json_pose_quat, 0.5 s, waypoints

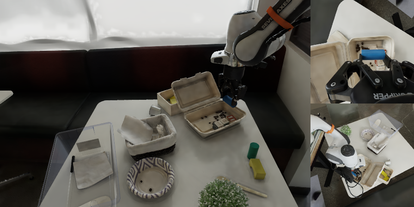R 519 -258 98, 2 -1 -100, -88 47 -2, 60. Camera 275 467 581, 56 -61 -56, -77 -64 -8
{"arm": {"position": [0.519, -0.258, 0.098], "rotation": [0.003, -0.513, 0.858, -0.010], "gripper": 0.060}}

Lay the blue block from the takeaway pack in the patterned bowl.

{"arm": {"position": [0.540, -0.040, 0.124], "rotation": [0.001, -0.226, 0.974, 0.003], "gripper": 0.020}}
